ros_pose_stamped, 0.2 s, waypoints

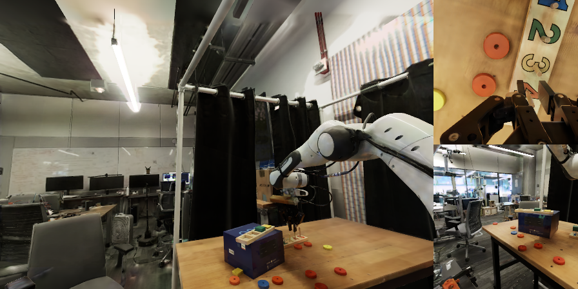R 683 -229 71, 1 1 -100, 96 27 2, 18. Camera -57 508 389, 90 -40 15, -40 -92 -5
pose: {position: {x: 0.6834, y: -0.2295, z: 0.0709}, orientation: {x: 0.603, y: 0.797, z: 0.009, w: 0.001}}
gripper: {position: 0.0178}

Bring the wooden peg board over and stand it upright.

pose: {position: {x: 0.6894, y: -0.2287, z: 0.0678}, orientation: {x: 0.647, y: 0.763, z: -0.004, w: -0.003}}
gripper: {position: 0.0459}
